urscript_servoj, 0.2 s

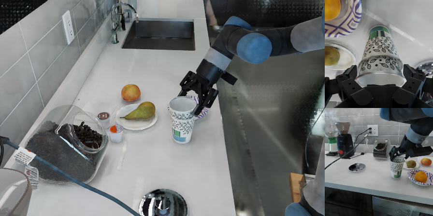R joints -240 -80 111 -111 -55 74, 474 -274 128, 42 40 -81, -68 74 1, 85. Camera 357 480 666, 21 -79 -58, -97 -26 0
servoj([-4.1910, -1.3992, 1.9395, -1.9456, -0.9681, 1.2995])
rq_move(1)

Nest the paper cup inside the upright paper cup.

servoj([-4.1456, -1.4143, 1.9246, -1.9892, -1.0811, 1.3699])
